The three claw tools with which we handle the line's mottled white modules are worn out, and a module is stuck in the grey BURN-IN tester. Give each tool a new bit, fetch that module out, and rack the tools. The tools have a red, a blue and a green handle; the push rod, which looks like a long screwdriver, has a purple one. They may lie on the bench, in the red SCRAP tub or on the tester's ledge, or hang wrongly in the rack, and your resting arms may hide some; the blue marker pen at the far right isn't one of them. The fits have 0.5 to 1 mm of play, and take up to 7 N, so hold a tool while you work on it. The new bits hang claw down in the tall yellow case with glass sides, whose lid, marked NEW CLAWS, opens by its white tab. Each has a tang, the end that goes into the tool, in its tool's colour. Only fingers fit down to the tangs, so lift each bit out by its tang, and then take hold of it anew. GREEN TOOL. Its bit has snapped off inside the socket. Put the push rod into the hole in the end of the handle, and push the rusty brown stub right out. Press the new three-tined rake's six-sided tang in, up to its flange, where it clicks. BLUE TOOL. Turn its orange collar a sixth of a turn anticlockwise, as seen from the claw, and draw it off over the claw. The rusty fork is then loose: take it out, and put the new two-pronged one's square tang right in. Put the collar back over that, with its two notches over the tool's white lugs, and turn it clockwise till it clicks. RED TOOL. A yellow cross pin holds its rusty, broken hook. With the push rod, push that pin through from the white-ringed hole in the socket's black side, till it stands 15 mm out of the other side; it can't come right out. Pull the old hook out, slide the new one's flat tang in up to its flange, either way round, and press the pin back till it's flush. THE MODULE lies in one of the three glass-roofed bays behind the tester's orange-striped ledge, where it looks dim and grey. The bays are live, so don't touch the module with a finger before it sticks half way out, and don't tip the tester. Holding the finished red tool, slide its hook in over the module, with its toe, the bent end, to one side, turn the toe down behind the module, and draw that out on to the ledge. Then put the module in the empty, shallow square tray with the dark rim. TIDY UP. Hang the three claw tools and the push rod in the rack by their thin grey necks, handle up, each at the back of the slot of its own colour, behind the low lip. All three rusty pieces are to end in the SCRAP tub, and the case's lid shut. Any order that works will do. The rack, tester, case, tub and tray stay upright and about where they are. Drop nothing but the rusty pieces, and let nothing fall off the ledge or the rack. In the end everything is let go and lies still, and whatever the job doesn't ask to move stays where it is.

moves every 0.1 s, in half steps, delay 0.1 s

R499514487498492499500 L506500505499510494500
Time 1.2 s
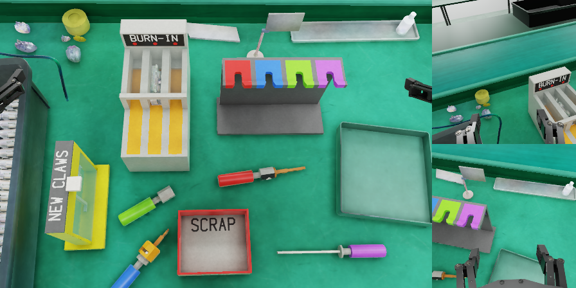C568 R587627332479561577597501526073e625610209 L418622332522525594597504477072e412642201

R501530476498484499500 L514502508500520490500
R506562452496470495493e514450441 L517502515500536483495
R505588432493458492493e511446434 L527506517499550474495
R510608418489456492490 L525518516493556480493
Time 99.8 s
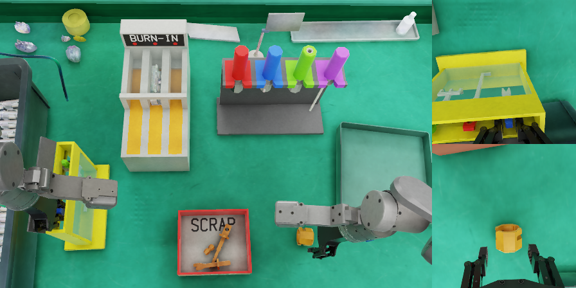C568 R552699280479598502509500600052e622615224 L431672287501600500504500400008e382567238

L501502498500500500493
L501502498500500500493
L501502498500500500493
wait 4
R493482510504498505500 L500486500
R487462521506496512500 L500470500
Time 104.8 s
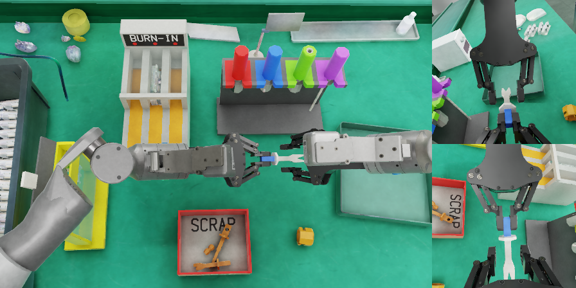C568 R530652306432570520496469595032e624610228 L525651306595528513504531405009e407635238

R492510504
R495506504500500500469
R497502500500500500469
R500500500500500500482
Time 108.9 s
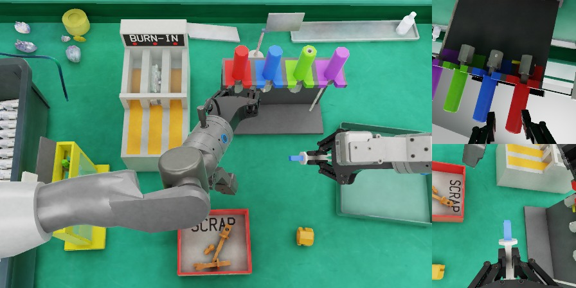C568 R541653307432570521497469595008e627604224 L515649340534548581407527523034e413613267

L551504525535510533500
L536502519523506522500
L523504512515504513500
L510500507508502506500
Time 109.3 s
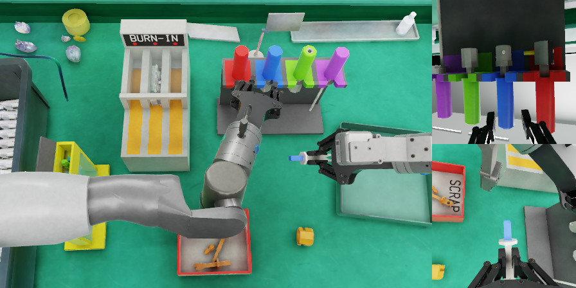C568 R541653307432570521497469595008e627604224 L524649344531536588405503532034e424613273

hold
hold
hold
L507508525
L514516542
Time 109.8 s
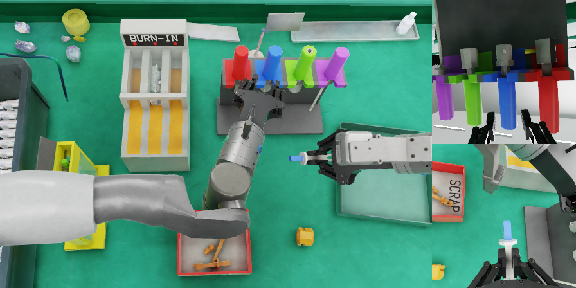C568 R541653307432570521497469595008e627604224 L525650345531534589406500533034e426613273

L507514538
L506510532
L509508529
L508506526
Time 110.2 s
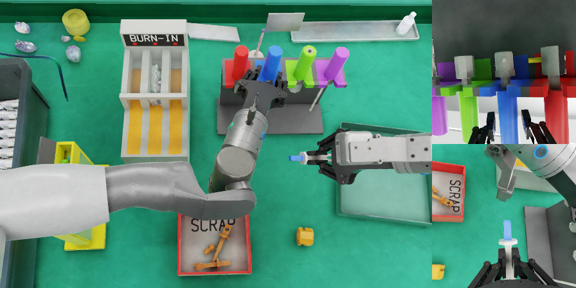C568 R541653307432570521497469595008e627604224 L527653352531534589406500533034e429613274

L506506522
L504504518
L505502514
L505502511
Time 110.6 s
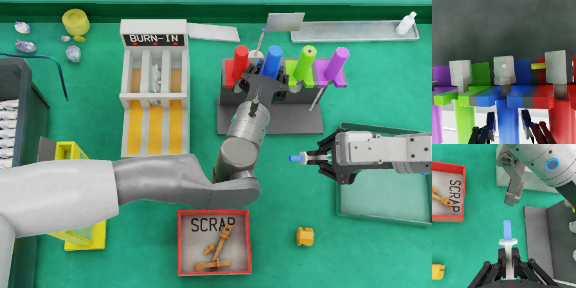C568 R541653307432570521497469595008e627604224 L528654356531534589406500533034e432613275

L502500507498500499466
L500498503498500499466
L500496503500500500476
L499496502500500500475
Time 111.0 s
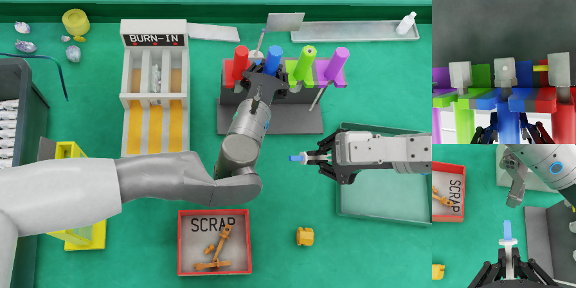C568 R541653307432570521497469595008e627604224 L529655357531535588406500533026e433613275

L499496502500500500475
L500488503
L499480502
L499484502
L499492502
